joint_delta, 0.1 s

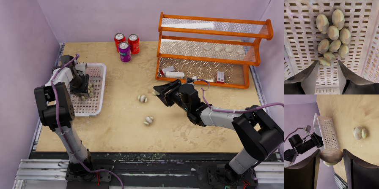R joints 37 94 42 32 2 85, 348 5 137, 75 55 -36, -23 -28 -93, 42. L joints 15 112 80 -41 6 12, 386 393 37, 29 -4 -96, 1 -100 5, 36. Camera -158 29 963, 51 5 -86, 3 -100 -4

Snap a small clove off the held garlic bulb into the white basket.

R502499498544506555458 L494473568401474491501
